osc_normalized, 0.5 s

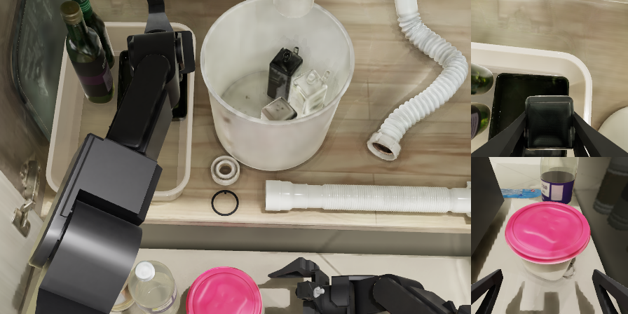R 339 -40 113, 1 92 -40, 100 -1 0, 100. L 717 159 313, 54 5 -84, 12 -99 2, 42. Camera 107 22 1234, 42 1 -91, 3 -100 0

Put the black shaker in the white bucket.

[0.000, 0.000, 0.000, 0.000, 0.000, 0.000, -0.99, -0.121, -0.117, 0.721, -0.097, -0.252, -0.028, 1.00]
